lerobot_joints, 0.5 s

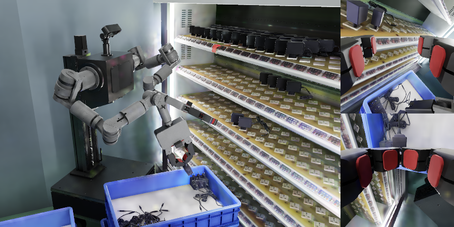R joints 152 -88 31 76 51 -85 -70, 526 -98 196, 22 32 -92, -72 -58 -37, 2. L joints -23 108 -165 102 -39 -95 36, 640 46 418, 95 -16 -27, -4 -92 38, 106. Camera 986 -1615 1076, -32 88 -34, 94 34 0
{"right_j1.pos": 151.8, "right_j2.pos": -87.8, "right_j3.pos": 31.0, "right_j4.pos": 76.5, "right_j5.pos": 51.4, "right_j6.pos": -85.4, "right_j7.pos": -70.1, "right_grip.pos": 2, "left_j1.pos": -23.4, "left_j2.pos": 108.1, "left_j3.pos": -165.4, "left_j4.pos": 101.9, "left_j5.pos": -39.4, "left_j6.pos": -95.2, "left_j7.pos": 36.1, "left_grip.pos": 100}

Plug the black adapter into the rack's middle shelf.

{"right_j1.pos": 136.2, "right_j2.pos": -69.0, "right_j3.pos": 54.9, "right_j4.pos": 90.0, "right_j5.pos": 62.8, "right_j6.pos": -71.2, "right_j7.pos": -89.1, "right_grip.pos": 0, "left_j1.pos": -33.7, "left_j2.pos": 106.5, "left_j3.pos": -165.6, "left_j4.pos": 106.4, "left_j5.pos": -47.2, "left_j6.pos": -79.9, "left_j7.pos": 6.7, "left_grip.pos": 100}
